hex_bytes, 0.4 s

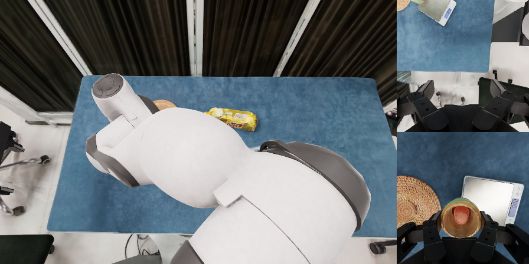R -189 772 293, 1 100 0, -42 1 -91, 54. L -412 539 134, 2 100 0, 1 0 -100, 85. Camera 851, 0 92 38, 100 0 0

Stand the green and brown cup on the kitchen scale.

84791881A7F67F588F88E804805803800800800003
